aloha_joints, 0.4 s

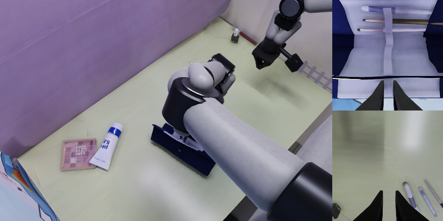R joints -67 83 -81 -103 -79 -54 -16, 298 -372 141, 5 -2 -100, -2 100 -2, 14. L joints -82 -13 -103 -73 75 82 -14, 316 -1 111, -8 46 -88, -99 -16 1, 10. Camera 103 303 889, 35 -37 -86, -72 -69 0
[-1.438, -0.227, -1.805, -1.271, 1.312, 1.423, -0.248, 0.11, -1.174, 1.443, -1.422, -1.800, -1.373, -0.937, -0.272, 0.15]

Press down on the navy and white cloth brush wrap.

[-1.417, -0.570, -2.044, -0.951, 1.134, 1.434, -0.691, 0.00, -1.151, 1.461, -1.376, -1.695, -1.522, -1.001, -0.069, 0.20]
